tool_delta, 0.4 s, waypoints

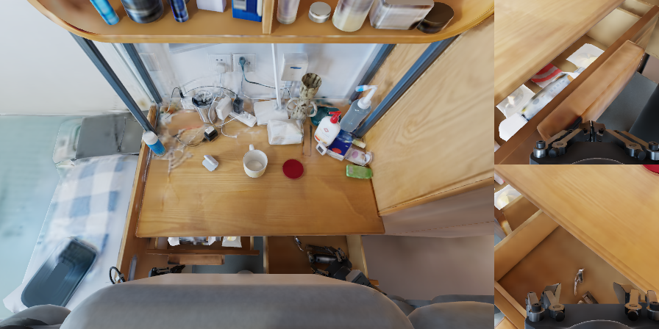R 237 804 7, -22 87 43, 75 -13 65, 69. L -223 879 -31, 50 77 40, 64 -1 -77, 4. Camera 834, 0 93 38, 100 0 0

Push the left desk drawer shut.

R500500500500500500501 L525465519500501500501
